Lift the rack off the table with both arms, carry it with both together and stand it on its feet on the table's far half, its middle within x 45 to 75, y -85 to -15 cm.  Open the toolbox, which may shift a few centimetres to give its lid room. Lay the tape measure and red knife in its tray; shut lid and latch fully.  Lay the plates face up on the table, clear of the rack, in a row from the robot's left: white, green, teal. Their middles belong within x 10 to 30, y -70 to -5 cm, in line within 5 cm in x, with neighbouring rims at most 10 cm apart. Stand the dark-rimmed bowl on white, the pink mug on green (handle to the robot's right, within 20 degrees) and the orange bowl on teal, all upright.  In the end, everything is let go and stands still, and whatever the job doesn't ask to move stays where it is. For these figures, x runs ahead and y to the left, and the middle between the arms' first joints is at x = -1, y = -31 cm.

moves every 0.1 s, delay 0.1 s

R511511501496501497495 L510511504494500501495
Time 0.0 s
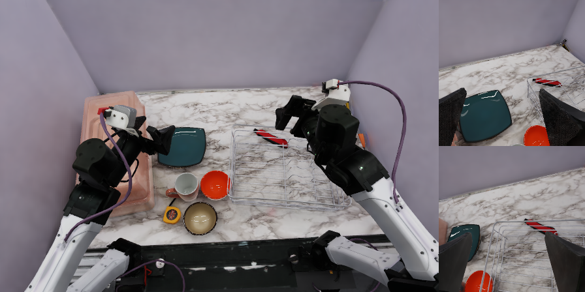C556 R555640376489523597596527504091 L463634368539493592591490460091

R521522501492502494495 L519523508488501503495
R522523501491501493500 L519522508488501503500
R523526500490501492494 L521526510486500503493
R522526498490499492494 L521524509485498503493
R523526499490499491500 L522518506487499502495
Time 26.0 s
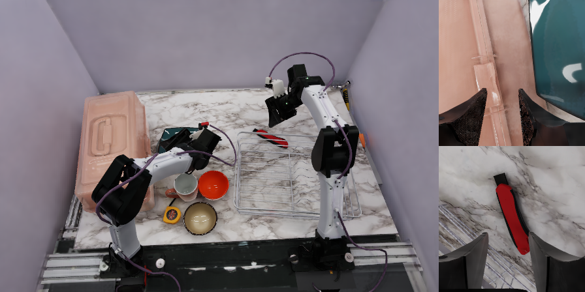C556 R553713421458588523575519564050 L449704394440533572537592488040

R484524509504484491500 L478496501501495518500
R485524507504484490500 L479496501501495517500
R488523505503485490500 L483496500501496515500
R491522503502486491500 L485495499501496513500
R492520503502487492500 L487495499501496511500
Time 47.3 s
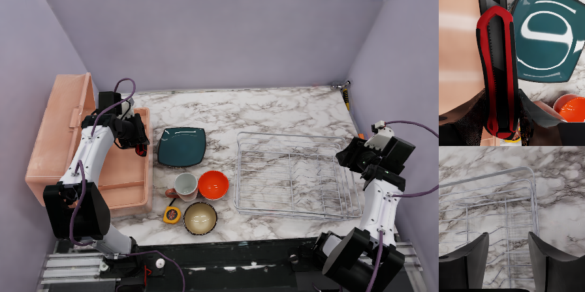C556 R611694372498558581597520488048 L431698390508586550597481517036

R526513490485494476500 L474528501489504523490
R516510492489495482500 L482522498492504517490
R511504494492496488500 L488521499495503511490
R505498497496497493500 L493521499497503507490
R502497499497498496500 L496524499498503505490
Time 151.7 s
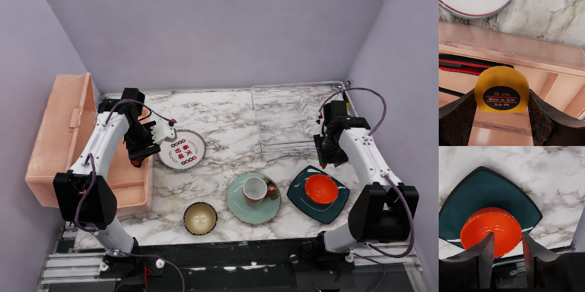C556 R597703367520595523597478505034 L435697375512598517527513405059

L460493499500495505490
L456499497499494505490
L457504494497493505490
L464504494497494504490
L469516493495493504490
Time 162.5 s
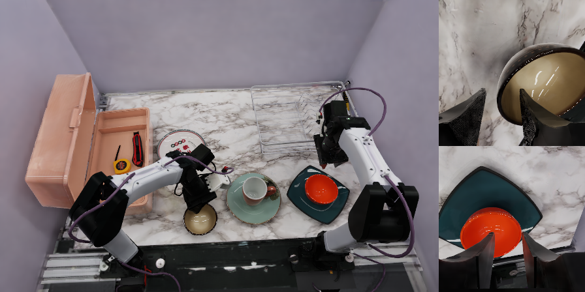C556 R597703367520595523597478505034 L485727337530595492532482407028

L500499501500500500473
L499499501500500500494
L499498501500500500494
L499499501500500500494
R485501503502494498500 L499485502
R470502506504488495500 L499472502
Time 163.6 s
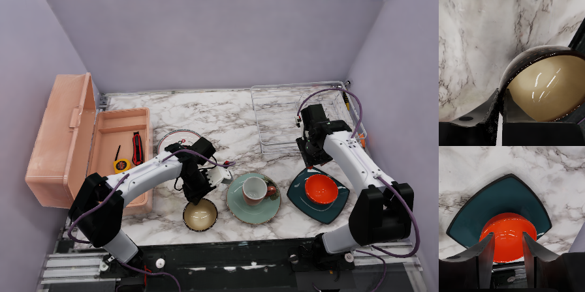C556 R584704369520594529593473524034 L486718338530595492533482407006

R464500510510487492500 L480461516503488498494
R468500509510488493500 L478469517502488499494
R465500511510487493500 L476472520503489499494
R465501512510487493500 L476473522504491499494
R468501511509488492500 L477475521504493499494
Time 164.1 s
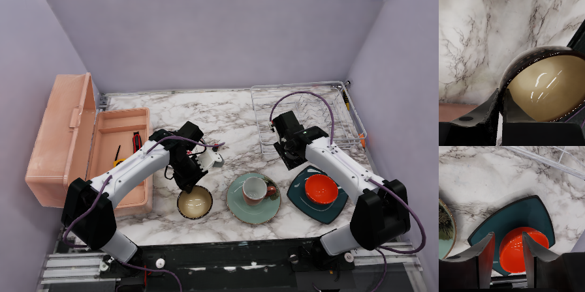C556 R568704372518589542585464539034 L480708346532595498545483412007

R465504512508486492500 L475475524504493499494
R465506513507485491500 L473476526504493499494
R471505512506487492500 L477481522503495499494
R467503513507485493500 L475482523502494499494
R464500515508484493500 L475483523501493499494
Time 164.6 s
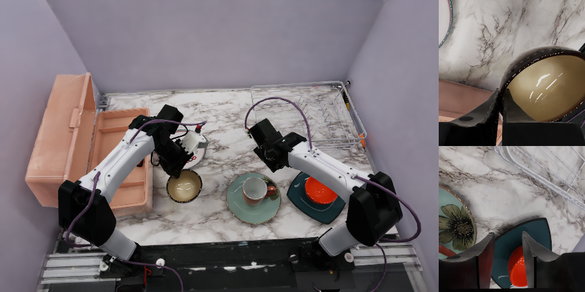C556 R552706375514585551572456553034 L469700357533594507556487418007

R469498515508486494500 L479485518500494499494
R464498516509484495500 L477482520501491498494
R460494519510483496500 L477481518501490498494
R465492518510486497500 L481483515501492498494
R460493517509485497500 L477482518502489498494
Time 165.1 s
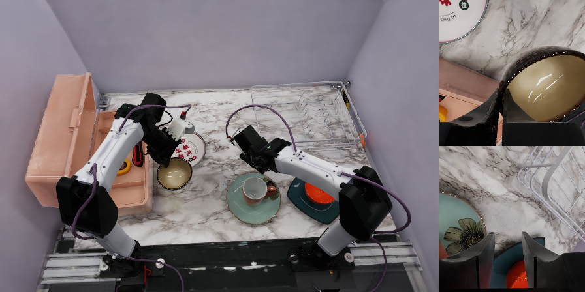C556 R539707377507581558557449565034 L459695367531594513566489426007

R459494516510485498500 L475482519502487497494
R462493515510486498500 L477483517502487497494
R457496512510485498500 L474484520502485497494
R454497511511484498500 L476486519502485497494
R458497510510486499500 L481488516501487497494
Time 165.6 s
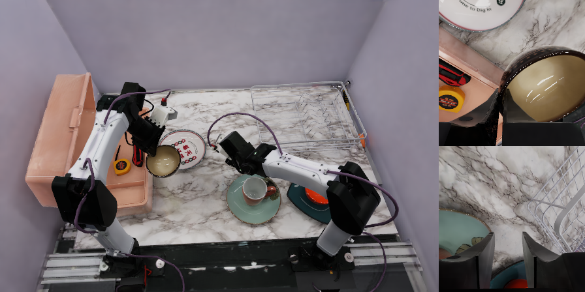C556 R526709379498578563542443571034 L448690374529593521577490437007

R455499508511486499500 L476489520502486497494
R454499506512486499500 L473489522503485496494
R455500506512487499500 L473490523504485496494
R452503503512487498500 L474490524504485496494
R452505502513487498500 L477490524505487496494
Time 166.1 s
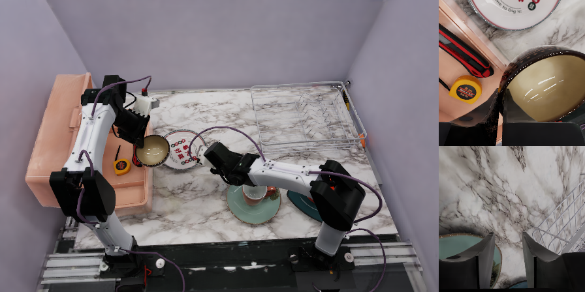C556 R510712377488573567526437573034 L436689382525593527587490452007

R458502503512489499500 L483489523505489496494
R456502502513487499500 L490491516505493497494
R455502502515486499500 L498491510504496497494
R460502503514488499500 L503491507504498497494
R458506502515486497500 L503491507504499497494
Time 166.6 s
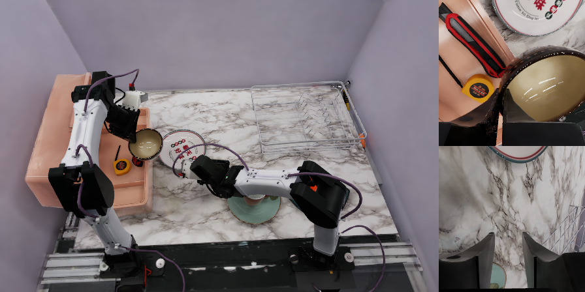C556 R495717375478566572510429569034 L431689386524592530591490460007

R458508502516484495500 L503492507504499497494
R458509504518481494500 L503491507504499498494
R459509503519479493500 L503493506504499498494
R464507505519478493500 L502495505503499498494
R469506506519479493500 L501497503
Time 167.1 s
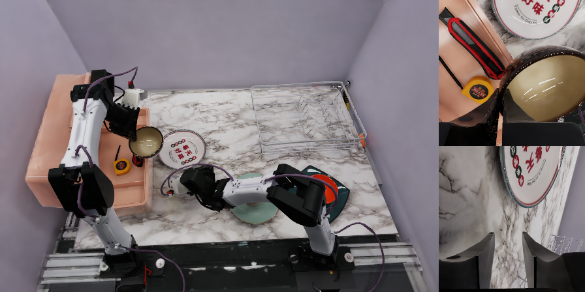C556 R482722375467557575489419557034 L432687388525591533591489460007

R476502504514483495500 L500498501
R479502505512485497500
R481501505509487498500
R483503506508488499500
R486507505506490498500
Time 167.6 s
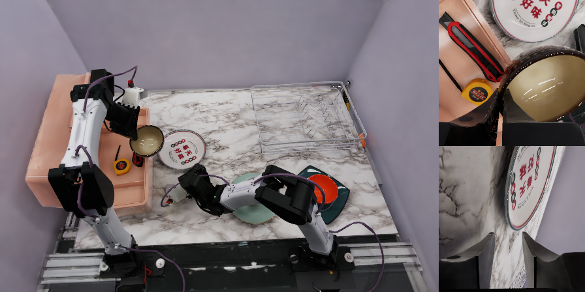C556 R475723377458550576475413543034 L432687388526591533591489460007

R489505502504493499500
R491504504503495500500
R492503506502497502500
R491504508502498502500
R491504509501499503500
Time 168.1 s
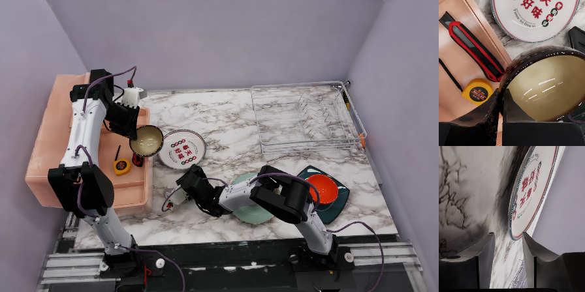C556 R473726377455549574469413539034 L432687388526591533591489460007

R491500508502499503500
R490496507502499504500
R492496506501499504500
R492496505501499504500
R492496505501499504500
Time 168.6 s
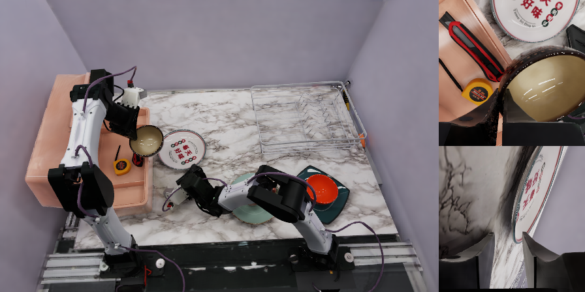C556 R472727378455549574469413538034 L432687388526591533591489460007

R492496505501499504500
R493496504501499503500
R495496503
R497497501
R498498500
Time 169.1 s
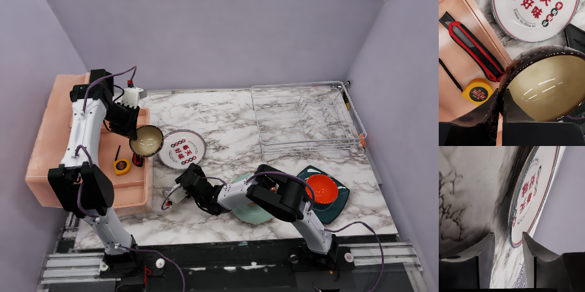C556 R471726379453548574471412538034 L432687388526591533591489460007

hold
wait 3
R500500501
R499500503500501501500
R499500505
R499500506
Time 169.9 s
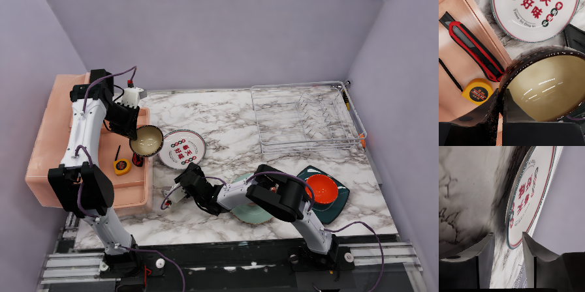C556 R470726379452547574471412537034 L432687388526591533591489460007

R500500507500502501500
R499500506
R499500506
R500501506500501501500
R500501506
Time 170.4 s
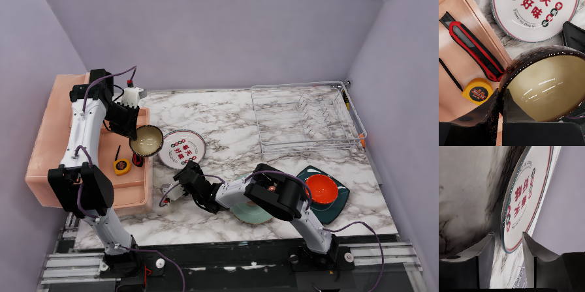C556 R469726382453546575473411537034 L432686388526591534591489460006

R500501505500501500500
R499500504
R499499503500501500500
R501500502
R502501502
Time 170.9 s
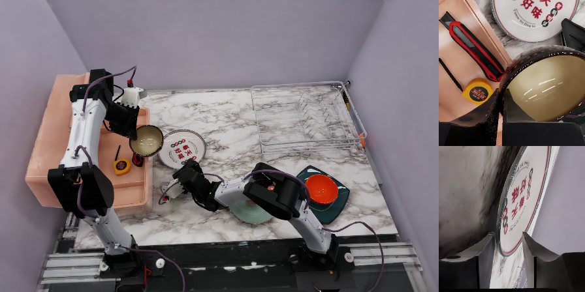C556 R468725383453545576474411537034 L432686388526591534591489460006

R503502501
R503502501
R502502501
R502502500
R502502500500501499484
R502502500500501499484
R502502500500501499489
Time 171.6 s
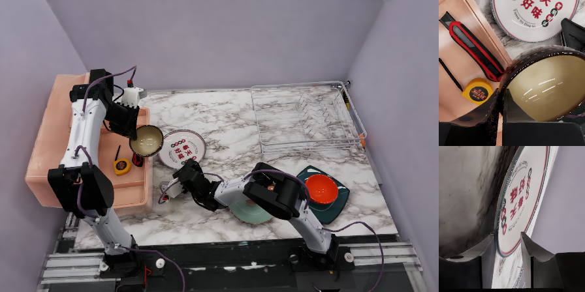C556 R469726383453546576473411537019 L432686388526591534591489460006

hold
R501496501
R501496501
R501497501501501501495
R500497500501500501495
R500497500
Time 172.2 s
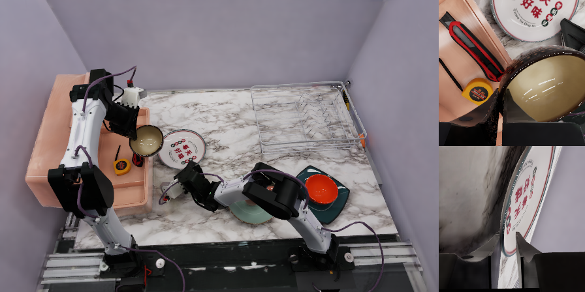C556 R469727383454546576473411537015 L432686388526591534591489460006

R500497500
R500497500
R500497500
R500497500
R500497500
R500497500
R500497500
R500498500
R500499500500500501494
R500499500500500500494
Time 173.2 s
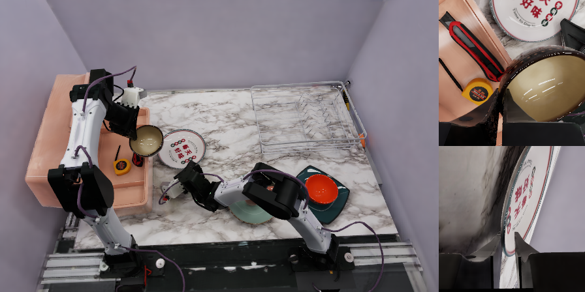C556 R469726383454545576474411537012 L432686388526591534591489460006

hold
hold
hold
hold
R500499500500500500493
R500499500500500500493
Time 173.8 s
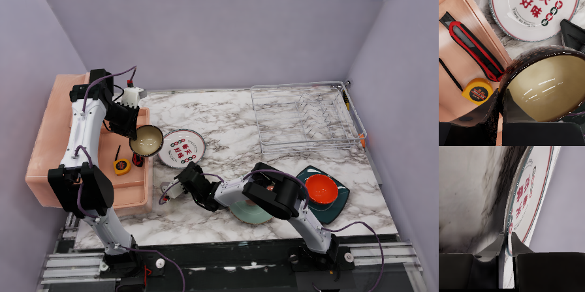C556 R469727383454545576474411537006 L432686388526591534591489460006

R500499500500500500495
R500499500500500500495
R500499500500500500495
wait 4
R500489500
R500479500
R502464495500502500495
R503448491500503501495
R505447479501505503495
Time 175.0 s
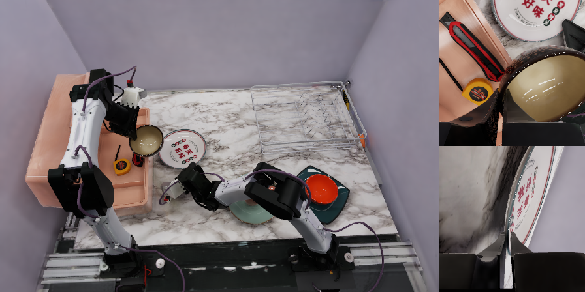C556 R471725382456550575469414540006 L432686388526591534591489460006

R508450470503507506495
R504460473504507507495
R507474467503506505495
R511483466503506504495
R519485462503507504495
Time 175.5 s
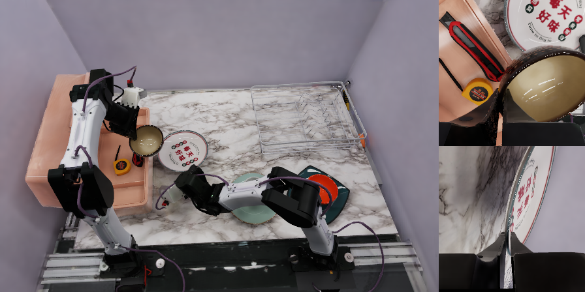C556 R473717371457551575470414541006 L432686388526591534591489460006

R515481472504507505495
R512476472505507507495
R512474472505507508495
R514476476505507507495
R513478470505506506495
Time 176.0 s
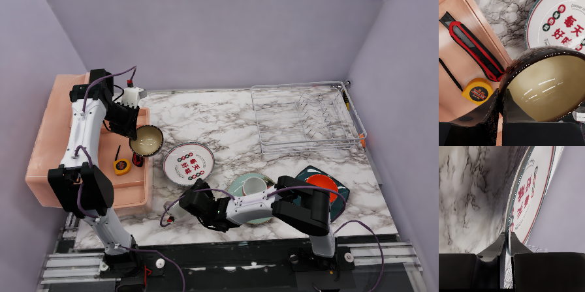C556 R479717358459552575469415542006 L432686388526591534591489460006

R512480467505505506495
R515481464505505505495
R512483459504504504495
R509483459504505504495
R507483460504505504495
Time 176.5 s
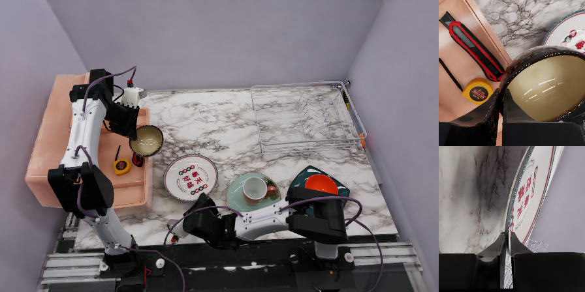C556 R481715342455551573469414541006 L432686388526591534591489460006

R506488460505505504495
R505491461505504503495
R505491473505505503495
R505502483506505503495
R504510493506505503495
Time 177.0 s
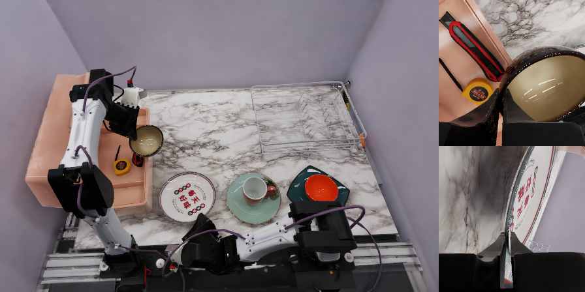C556 R480716325450552569468415541006 L432686388526591534591489460006

R504513497507505502495
R505519500507506501495
R504519500506505501495
R503515501506505502495
R503508502506506503495
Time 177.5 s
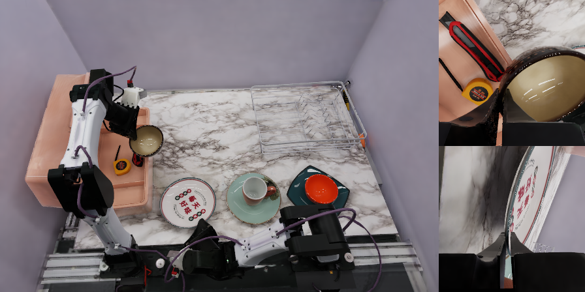C556 R481723324451552570468415541006 L432686388526591534591489460006

R503506503506506503495
R503506503506506502495
R504507503507505502495
R505509503507505501495
R506509503507505501495
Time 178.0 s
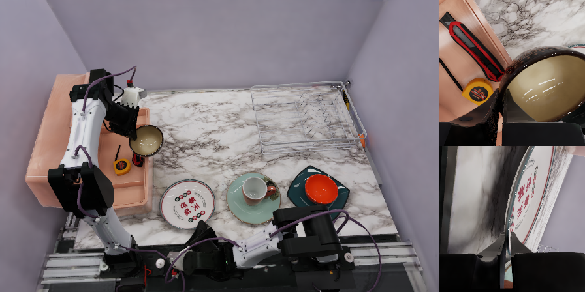C556 R480725325450551570471414542006 L432686388526591534591489460006

R506509502506505499495
R507508502506504498495
R507507502506504498495
R507506501505504498495
R507506501505504497495
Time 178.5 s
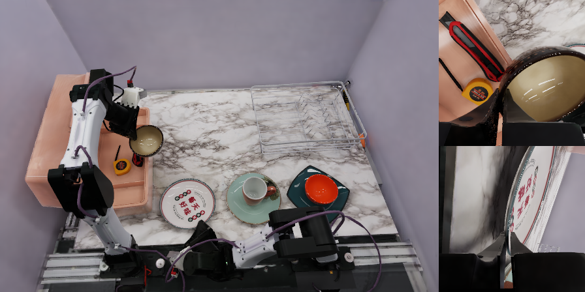C556 R480726325450549571473413541006 L432686388526591534591489460006

R508506501505504497495
R507506501505503497495
R507505501505503498495
R505503502503503498495
R504501502502502499495
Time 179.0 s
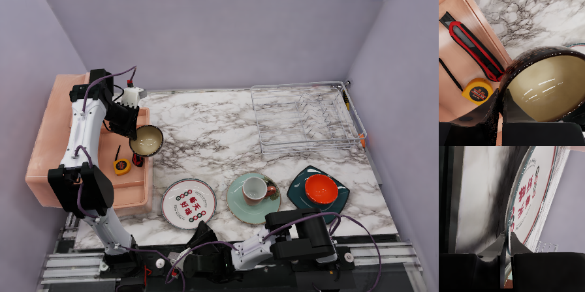C556 R481727325452547574472412538006 L432686388526591534591489460006

R503500502
R502499501
R502499501
R502499501
R502499501
hold
